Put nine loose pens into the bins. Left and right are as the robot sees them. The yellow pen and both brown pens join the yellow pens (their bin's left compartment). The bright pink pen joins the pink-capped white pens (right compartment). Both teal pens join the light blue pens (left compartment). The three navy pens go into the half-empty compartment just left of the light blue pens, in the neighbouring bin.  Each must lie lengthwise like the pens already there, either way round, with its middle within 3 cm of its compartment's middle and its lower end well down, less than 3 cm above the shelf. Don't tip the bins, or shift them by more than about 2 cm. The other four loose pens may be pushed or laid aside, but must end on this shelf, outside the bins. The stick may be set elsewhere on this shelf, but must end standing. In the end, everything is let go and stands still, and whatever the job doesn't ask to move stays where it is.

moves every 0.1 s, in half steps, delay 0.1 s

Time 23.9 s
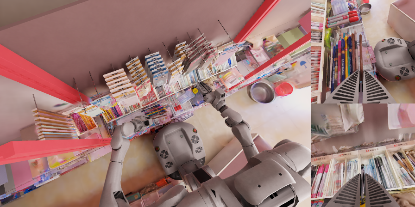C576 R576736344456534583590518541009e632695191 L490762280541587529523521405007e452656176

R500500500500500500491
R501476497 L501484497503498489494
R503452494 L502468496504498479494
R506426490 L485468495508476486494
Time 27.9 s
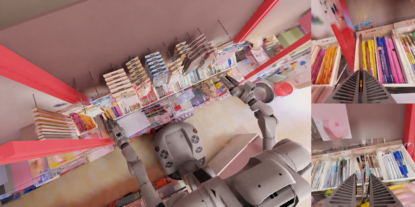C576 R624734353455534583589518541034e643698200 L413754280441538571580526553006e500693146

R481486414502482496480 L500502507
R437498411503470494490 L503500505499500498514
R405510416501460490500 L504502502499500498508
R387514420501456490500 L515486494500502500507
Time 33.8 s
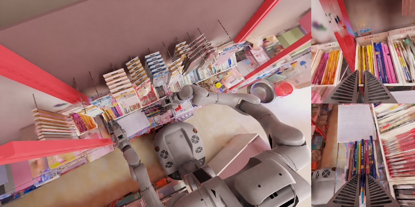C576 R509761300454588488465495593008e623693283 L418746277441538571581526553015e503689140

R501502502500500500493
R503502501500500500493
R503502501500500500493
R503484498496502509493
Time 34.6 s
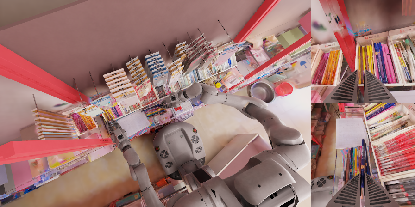C576 R514751306437577494478489597008e638696272 L418746277441538571581526553015e503689140

R598488513498544529493
R595494508499544526493
R589494506499544526493
R578496515498546524493
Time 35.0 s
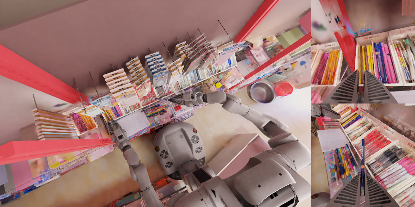C576 R532745315424562520513485598008e657699245 L418746277441538571581526553015e503689140

R569500520497548523493
R558498533500552521493
R555498542501554518493
R551498552502556515493
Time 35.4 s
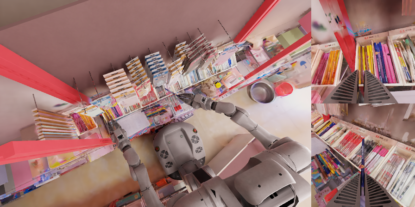C576 R544745323428551547548489587008e657699218 L418746277441538571581526553015e503689140

R547500561503556512493
R537502557503554510493
R538504561503556510493
R530504556503550510493
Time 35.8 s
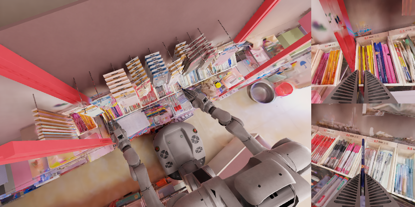C576 R554747335449546573578490561008e645699203 L418746277441538571581526553015e503689140

R528502553503544510493
R520494546504534507493
R514492536503528505493
R506490522502514503493
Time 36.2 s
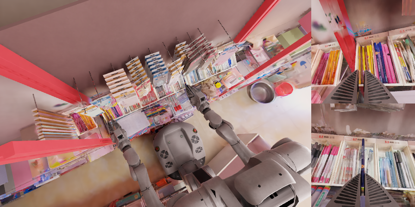C576 R559748342467543584592493539008e632699199 L418746277441538571581526553015e503689140

R498490513
R498490508
R500492507
R500492507
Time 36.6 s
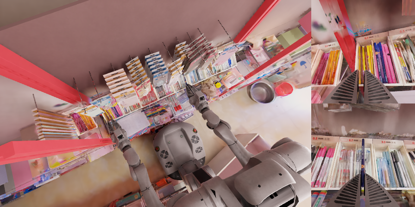C576 R558748343468543585592494538008e629700198 L418746277441538571581526553015e503689140

R500492507
R500494504
R502496503
R502496503
R502498503
hold
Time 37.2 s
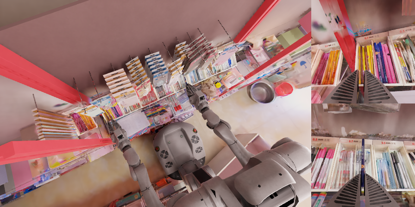C576 R558747344468542585592494538008e629700199 L418746277441538571581526553015e503689140

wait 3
R496520514
R494540529
R493536527
R494522517
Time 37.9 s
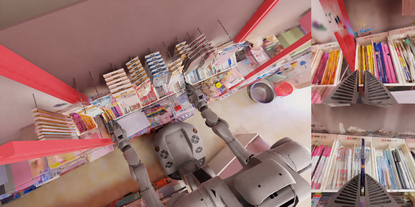C576 R558752347468542585592493538008e628701201 L418746277441538571581526553015e503689140

R495510507
R497504502
R497500499500498500514
R499502498500498500505
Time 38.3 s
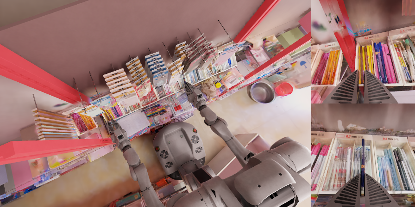C576 R557754349468542585592493538008e627702203 L418746277441538571581526553015e503689140

hold
hold
hold
hold
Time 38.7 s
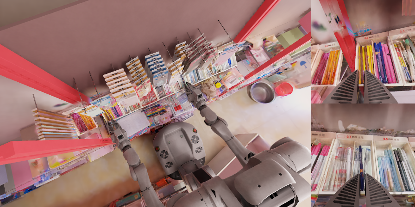C576 R557754349468542585592494538013e627702203 L418746277441538571581526553015e503689140

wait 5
R505486488
R508470477
R501458458499490498488
R493454440498478497488
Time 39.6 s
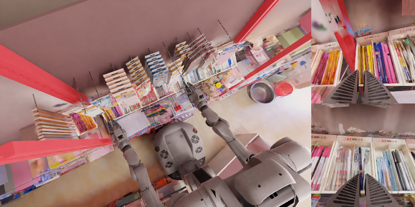C576 R558749345466542584591494540002e632701201 L418746277441538571581526553015e503689140

R477470432499462494500
R470490436498452492500
R467498438497446490500
R465496439497446490500
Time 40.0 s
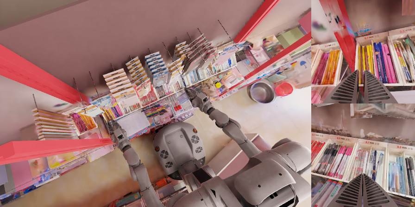C576 R552745332443545569574492567000e646698203 L418746277441538571581526553015e503689140

R463498440497448488500
R463498443497448488500
R460498451498448485500
R461502456499450482500
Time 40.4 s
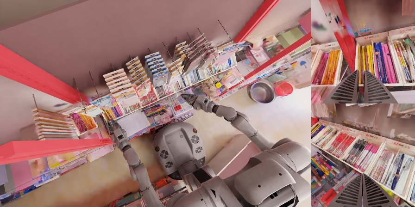C576 R544745319426553542544490589000e658698218 L418746277441538571581526553015e503689140

R459506461499452478500
R455512459497452474500
R458512471499454470500
R458514480501458469500
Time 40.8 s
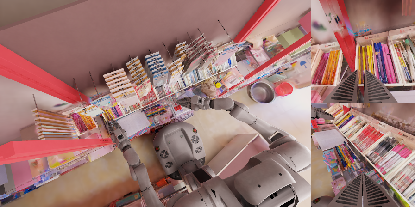C576 R536750307427567513509491599000e660698243 L418746277441538571581526553015e503689140

R460514491502460467500
R458512499503462466500
R459502512506466471500
R459496517507470475500
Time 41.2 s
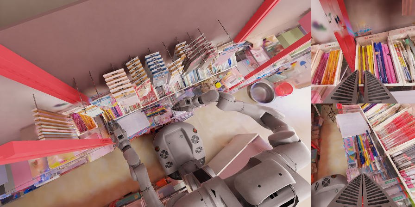C576 R529756299444582491478495598000e649695269 L418746277441538571581526553015e503689140

R464496514505478481500
R470494515505484485500
R481494511505492493500
R489490513
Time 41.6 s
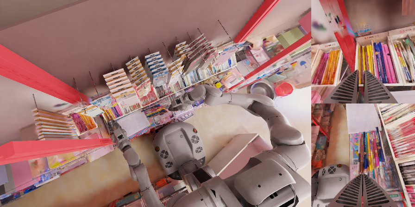C576 R524757299455588486466497594000e638691283 L418746277441538571581526553015e503689140

R498498508
R498500504
hold
hold
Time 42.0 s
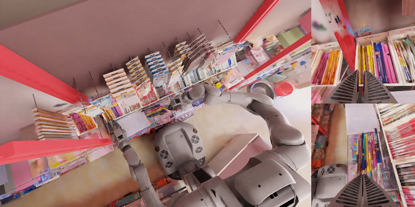C576 R524757299455588487466497594000e636691284 L418746277441538571581526553015e503689140

hold
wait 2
R484504496
R468508488
R457508486
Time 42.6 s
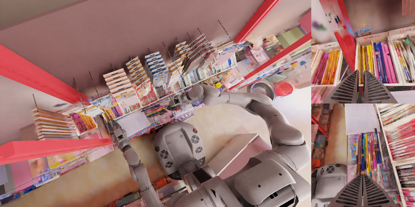C576 R521758298455588487466496594000e634691284 L418746277441538571581526553015e503689140

R454506485499498503500
R462508487
R471510489
R485510495
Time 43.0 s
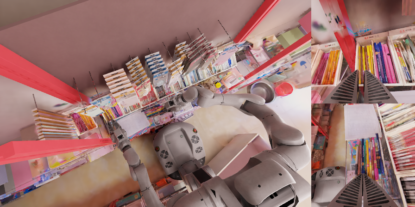C576 R514760296455588487465497594000e629693283 L418746277441538571581526553015e503689140

R495510499
R500510500
R502512496
R515508498
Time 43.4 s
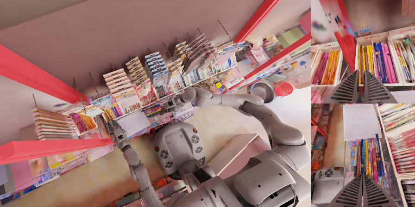C576 R514761296454588487465496594000e629693282 L418746277441538571581526553015e503689140

R526506501
R533506504
R532506503
R531506501
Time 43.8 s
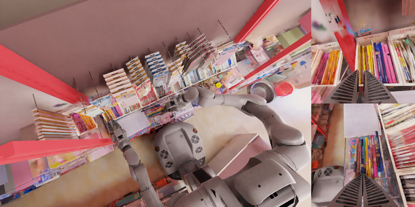C576 R518761298454588488465495594000e632693282 L418746277441538571581526553015e503689140

R531506501
R531506501
R530506504
R521496500
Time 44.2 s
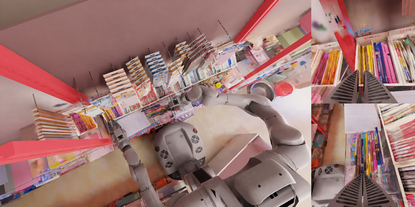C576 R522761300454588487465495594000e636692282 L418746277441538571581526553015e503689140

R511488496
R510488497499500498515
R509488504500500500515
R508492507500500500514
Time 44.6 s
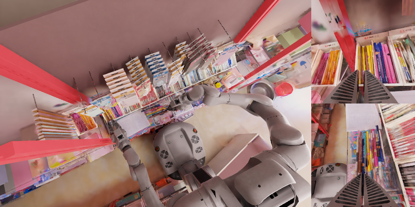C576 R525760300455588487465496594012e638691283 L418746277441538571581526553015e503689140

R507494505
R506492503
R507492505
R508492502
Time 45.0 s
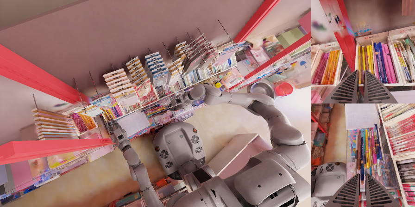C576 R527759301455589488465495594015e639691283 L418746277441538571581526553015e503689140

R504494500
R501498495
R499498494
R499498494
R500498496
R500498496
R500500496
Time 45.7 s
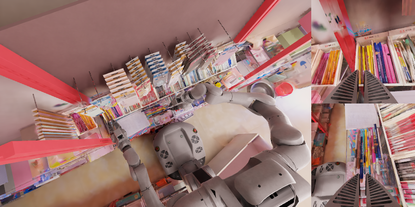C576 R527759301455588487465495594015e640690283 L418746277441538571581526553015e503689140

hold
hold
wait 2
R495510496
R492520493
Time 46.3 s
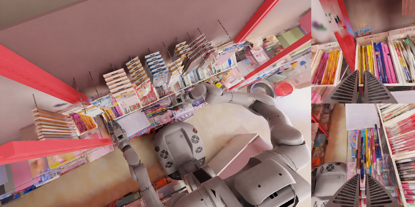C576 R527759301455588487465496594015e640691283 L418746277441538571581526553015e503689140

R495522496
R499518498
R501512502
R503510501
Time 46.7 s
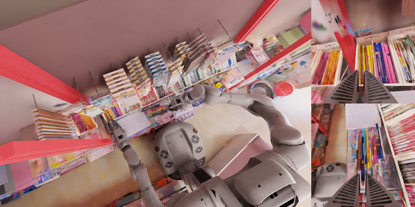C576 R526761300455588486465496594015e639691282 L418746277441538571581526553015e503689140

R503510501
R504510502
R502510503
R502508503
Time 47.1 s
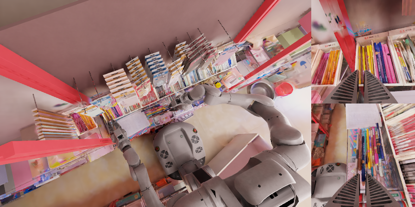C576 R526762300454588486465496594015e639692282 L418746277441538571581526553015e503689140

R501506502
R501504502
R501506502
R501504502
hold
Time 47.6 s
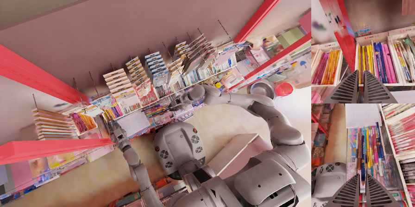C576 R526762300455588487465496594015e639692281 L418746277441538571581526553015e503689140

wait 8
R501502502500500500485
R501502502500500500485
R501502502500500500494
R503502501500500500494
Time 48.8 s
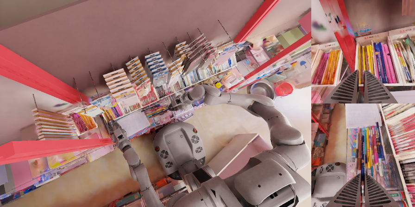C576 R526763300455588487465496593007e640692281 L418746277441538571581526553015e503689140

R503502501500500500494
R503484498496502509494 L539502503488504500500
R503466498492502518494 L578502508478510499500
R518456508494518529494 L617500511468518500500
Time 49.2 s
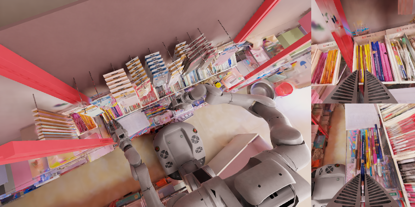C576 R526759301449585485466495594007e645692277 L426747278444544570583529548015e501689140

R535458521498534533494 L636502512460522502500
R554476513499540531494 L636502512459530501500
R554486506498542529494 L623496512462536501500
R551490508498544529494 L597498511468546500500
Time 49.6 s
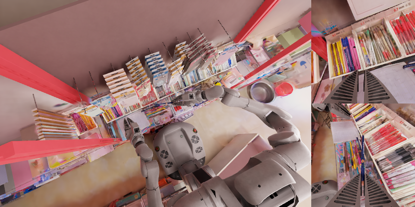C576 R533748312428569506496487599007e660694259 L453749279457563565590538521015e492685142

R547490510497544527494 L576500512473550497500
R544494516498546524494 L555504507476552498500
R539494524500550523494 L545504506478554499500
R536496535500552521494 L535508505480556498500
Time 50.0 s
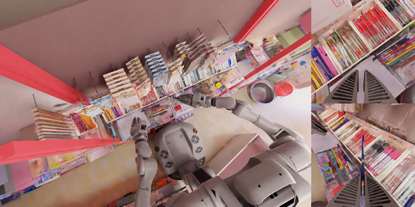C576 R540746317423557529526487596007e666695236 L466750281480574564592536487015e476675147

R537496544501554518494 L533512502481556495500
R536498551504554514494 L528512500481556495500
R531502549503554512494 L525512499484556496500
R530506552503556512494 L518508503485556495500
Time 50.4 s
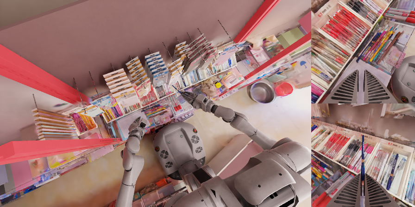C576 R549746328437547561565489575007e657697213 L474752281511583554578526443015e459656156

R530508556502556511494 L520508502484556496500
R527508551502550511494 L511500512486554496500e466482582
R522502550502544511494 L504488523489554497500e475518581
R516498539502534508494 L503482537494546497500
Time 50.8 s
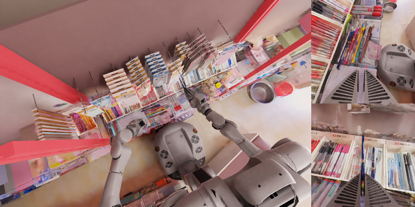C576 R555749338460544581588493547007e642700202 L482759275535588531550510414015e452650170

R510496533501526506494 L503478545498540497500
R503494521502514503494 L509488539502522499500
R497492511 L511494535504508500500
R496492505 L508502514e496494514
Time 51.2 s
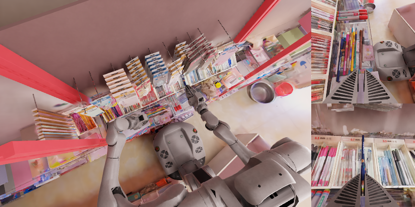C576 R557749342469542585593494537007e633700201 L485757281541588523534508406015e451655180

R496494505 L500500504e495488507
R496494505 L492494507
R498496504 L498496504
L500496504
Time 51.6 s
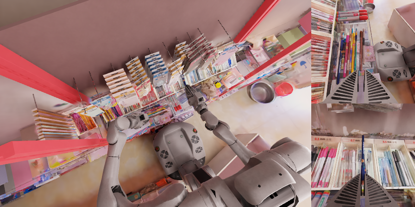C576 R557748342469542585593495537007e633700201 L485758281541588523534508406015e450655181

L499496503
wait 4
R495520512 L509502504505500501500
R490538527 L518506508510498506500
R493534527 L528512500509500504500
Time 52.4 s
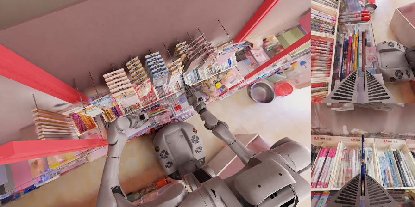C576 R555752344468542585593494537007e632701202 L486757284539588528535514407015e450654180

R499520522 L525516495509500504500
R502510511 L519520496
R504504507 L517524493
R505502504498500501514 L509518495
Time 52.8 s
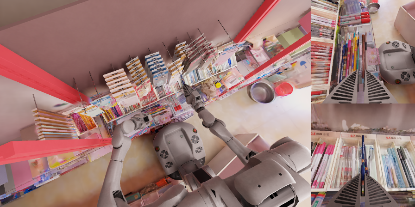C576 R554754346468542585593494537007e631702205 L490760284538587531534518408015e451654178

R505502504498500501506 L501512497
R509488492 L496512498
R512476484 L496512498
R513478479 L496508498
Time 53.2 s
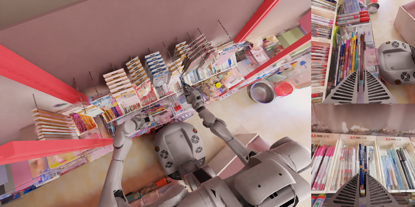C576 R555751346468541585593495538013e631702204 L490761284538587531535518408015e451656178

R510492485 L496506498
R508494486 L496504498
R507494484 L496506498
R505492485 L496506498
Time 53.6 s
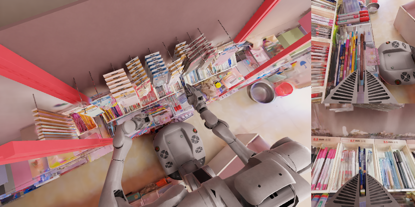C576 R556748344468541585593495537013e632701202 L490762284538587531535518408015e451656178

R504496486 L499504498
R505496488 L499502498
R504498486
R504498486 Le502510496
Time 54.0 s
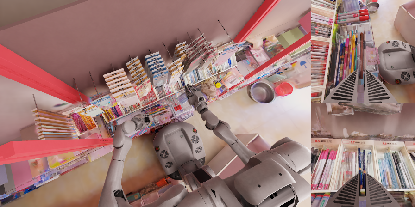C576 R557746342468541585593495537013e633700201 L490762284538587531534518408015e451656178

R505498488 L499504498e504510495
R504498491 L503504498
R503502494
R501504495
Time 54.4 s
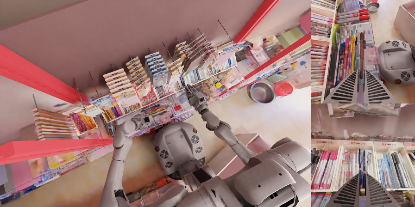C576 R557745341468541585593495537013e634700200 L490762284538587531534518408015e452657178

R501506495
R501506495
R501504495
R502504496
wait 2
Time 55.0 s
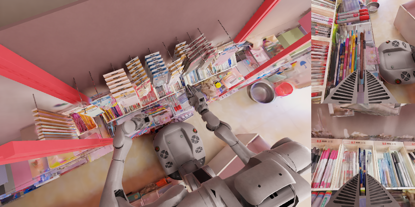C576 R557746341468542585593495537013e634700199 L490762284538587531534518408015e452657178

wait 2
L499502498500500500485
L499502498500500500485
L500500500500500500492
L500500500500500500492
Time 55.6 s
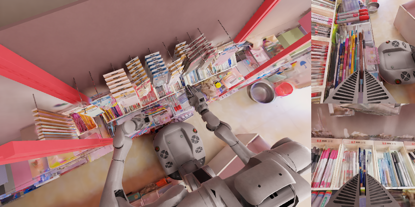C576 R557746341468542585593495537013e635700200 L490762284538587531534518408008e452656177

L499500498500500500492
R490498487499486498500 L498482497504498491492
R481496472500472496500 L500462496507496480492
R479496459499458494500 L486466492511476487492
R474498450498450492500 L470476492511456496492
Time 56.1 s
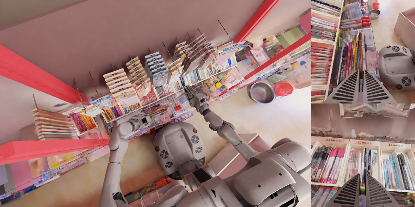C576 R553745336454543578585493553013e643699203 L487754287542581541543522413008e453654171

R472498447497446490500 L477500467505448501492e531488406
R471498445497446490500 L480516458501446502492e545534398
R470498448497448488500 L489522458502444499492
R469498451497448488500 L481508472505444501492
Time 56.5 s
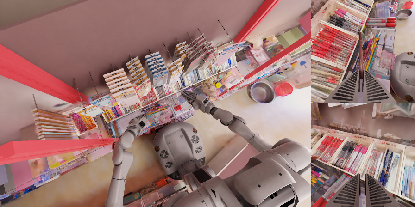C576 R547745324432549555558491581013e658697214 L479752284520579559572529437008e459653156

R467498459496448486500 L474496483508444502492
R467502463496450481500 L468490488509444504492
R468504472499452478500 L464486493512444505492
R463508473498452476500 L460484495514444504492
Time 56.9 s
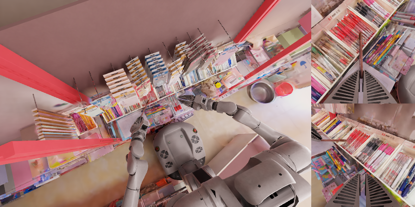C576 R540747313424560526525489596013e665696234 L471751281491575566589536471008e470666146

R464512482500456472500 L449480499517446502492
R463510491501458469500 L440480500519446501492
R464508502503460468500 L426484499522446499492
R461504513504462467500 L414486499528448496492
